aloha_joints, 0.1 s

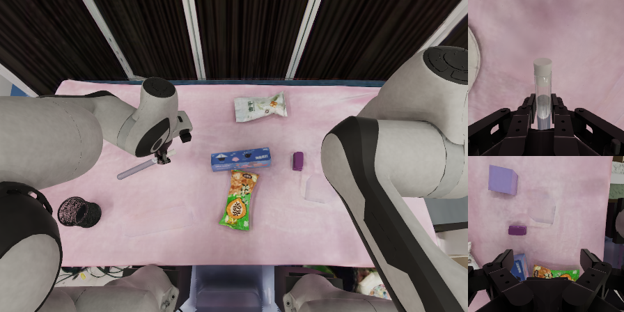R joints 0 -40 0 -153 0 113 45, 332 -252 313, -1 0 -100, -100 1 1, 85. L joints 3 6 -8 -146 23 138 -8, 405 252 97, -16 26 -95, -88 -48 1, 19. Camera 131 -13 870, 35 2 -94, 4 -100 -1
[0.056, 0.097, -0.142, -2.549, 0.399, 2.416, -0.131, 0.22, -0.004, -0.691, 0.003, -2.675, 0.001, 1.972, 0.787, 1.00]

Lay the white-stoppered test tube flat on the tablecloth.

[0.045, 0.186, -0.135, -2.496, 0.464, 2.418, -0.205, 0.00, -0.004, -0.691, 0.003, -2.675, 0.001, 1.972, 0.787, 1.00]
